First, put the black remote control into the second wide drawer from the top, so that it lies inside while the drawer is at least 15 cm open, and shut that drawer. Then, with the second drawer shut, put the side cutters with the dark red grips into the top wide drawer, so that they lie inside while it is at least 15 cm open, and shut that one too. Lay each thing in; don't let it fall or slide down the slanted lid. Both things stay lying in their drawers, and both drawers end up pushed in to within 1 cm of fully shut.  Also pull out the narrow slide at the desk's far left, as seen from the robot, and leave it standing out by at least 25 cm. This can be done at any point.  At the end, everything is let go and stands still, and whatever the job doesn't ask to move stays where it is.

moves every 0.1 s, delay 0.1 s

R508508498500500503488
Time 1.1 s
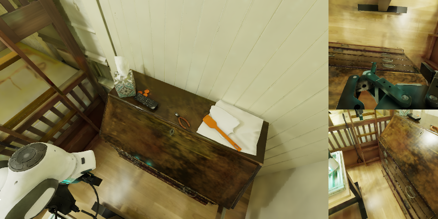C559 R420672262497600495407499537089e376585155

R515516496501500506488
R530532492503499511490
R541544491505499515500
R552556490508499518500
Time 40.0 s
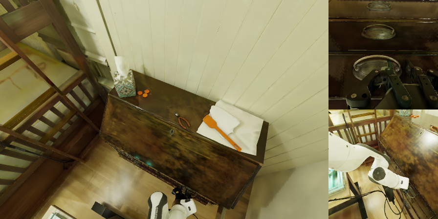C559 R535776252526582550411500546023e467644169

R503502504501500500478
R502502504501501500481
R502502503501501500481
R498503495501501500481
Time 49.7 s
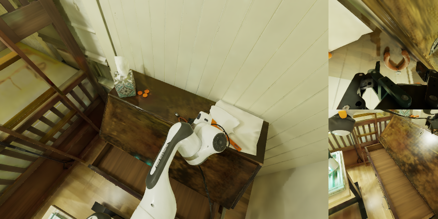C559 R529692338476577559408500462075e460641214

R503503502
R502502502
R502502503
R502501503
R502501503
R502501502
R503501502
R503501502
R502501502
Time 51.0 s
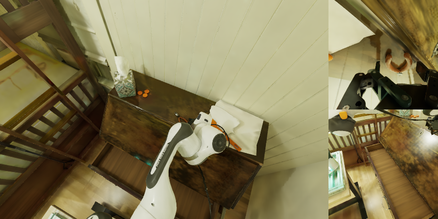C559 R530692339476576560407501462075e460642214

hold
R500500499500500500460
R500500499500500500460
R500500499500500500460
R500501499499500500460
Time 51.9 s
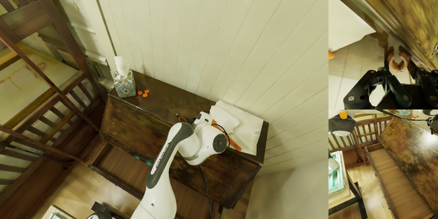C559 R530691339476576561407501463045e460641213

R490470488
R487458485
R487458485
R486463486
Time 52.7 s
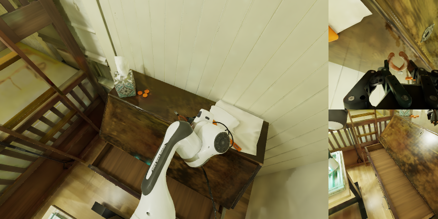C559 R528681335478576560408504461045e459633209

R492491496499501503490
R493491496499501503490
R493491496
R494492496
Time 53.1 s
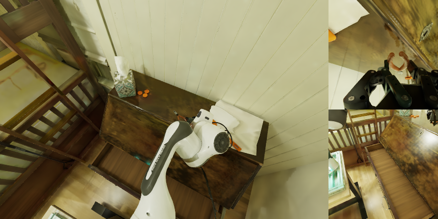C559 R527679335477576561407502462045e459632208

R495495496
R497498497
R498501498
R500502500
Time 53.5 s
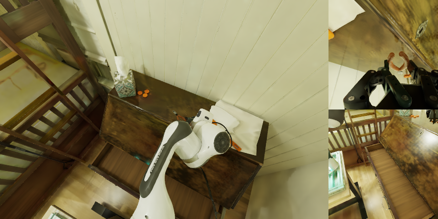C559 R526678334476577560407501462045e459631207

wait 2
R502500502
R502500502
R502500502
R502500502
R502500502
R502500502
R497501490499501500490
R492502479498501501490
R483504457495502502490
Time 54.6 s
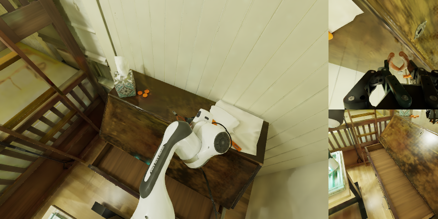C559 R525679332475577559407499462045e458628203

R475505438492503502490
R469512422490507500490
R464521412488510498490
R462538407487513497490
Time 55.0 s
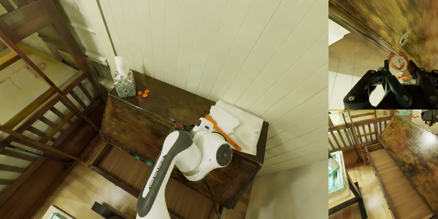C559 R521679317474578557406494465045e456619192

R460552406486515496490
R462564408486517494490
R465570412487518493490
R467570415488519492490e449456475
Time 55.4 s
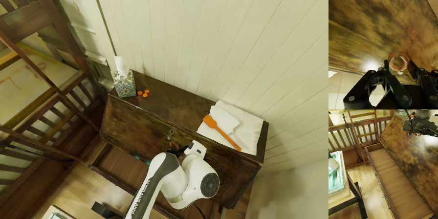C559 R513693293482583553403492479045e447605176

R469569417489519491490e453462482
R471566419491519490490
R472564421492519490490
R473561422493519490490
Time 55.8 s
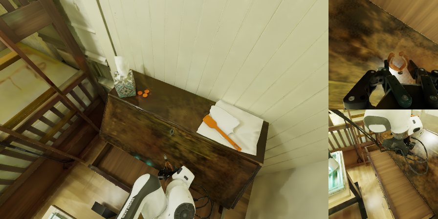C559 R506714271495587548400495498045e438598169

R474560423494519490490
R477559429496518492490
R479558435499518493490
R487562459502516496490
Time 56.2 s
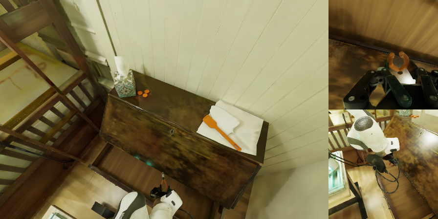C559 R500734248508589544402500518045e438599165

R493568483506514497490
R500575510507508498490
R504579527507504498490
R509573534506501498490
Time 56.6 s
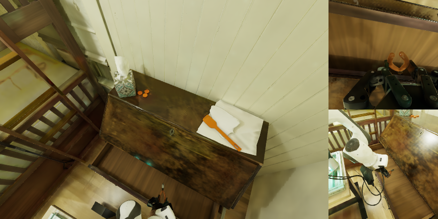C559 R498754241514589544405500531045e448610164

R514565535505499497490
R515554531504499497490
R515545527503499496490
R512534520502499496490
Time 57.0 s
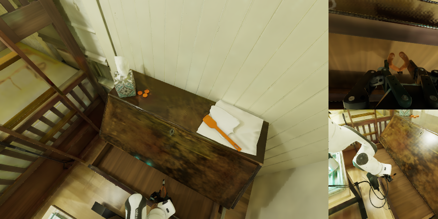C559 R500772248513587547405498531045e461627168

R509526515502499496490
R506519512501499496490
R504514509501499496490
R503508508501498496490
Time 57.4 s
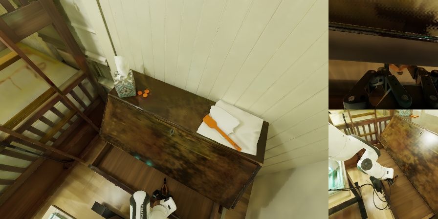C559 R502779250514587547405498532045e464635170

R501506507501498496490
R501505507501498496490
R500504506501498496490
R500503506501498496490
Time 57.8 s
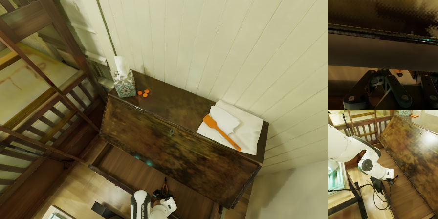C559 R502780250514587547405498532045e465636170

R500503506501498496490
R499503506501499497490
R499502506
R499501505
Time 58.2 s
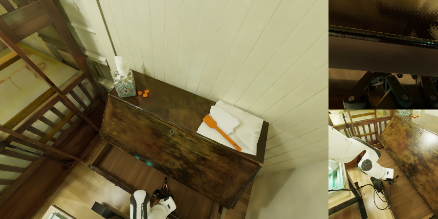C559 R502780251517586547405501531045e465638170

R499500503
hold
R500498499
R500498499
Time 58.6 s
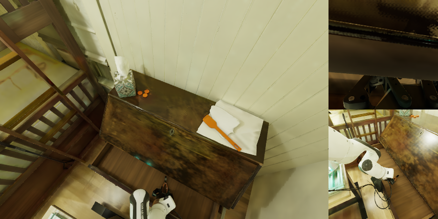C559 R502781252517586548405501531044e466639170

R500498499
R500498499
R500498499
R500498499
R500498499
R500498499
R500498499500500500521
R500498499500500500521
R500497499500500500521
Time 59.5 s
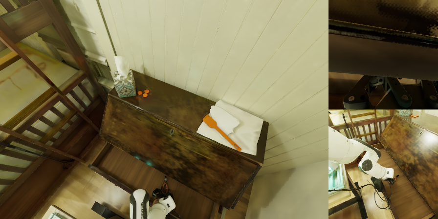C559 R502781252517586548405501530051e466639170

R500497498499500500514
R498487496499500501505
R497476493
R492459487500501500500
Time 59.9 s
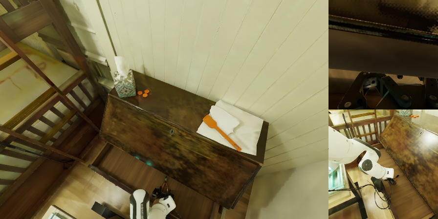C559 R503779252518586548405502531066e464635168

R487445482502502500500
R479434471502505499500
R474429462502507497500
R465443446496508497500
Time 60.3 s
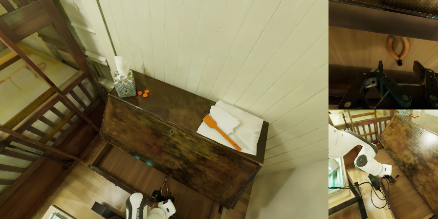C559 R502764247521584550406503535066e459626163

R458458436491508499500
R454477430486506501500
R455487429483505503500
R463504439483505505500
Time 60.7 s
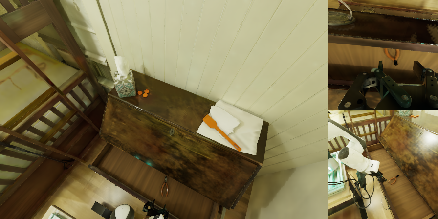C559 R489756226524589540409506540066e449612159

R472519448483506508500e489476538
R483533467487506510500e508497538
R491544484490506512500
R502539503494505510500
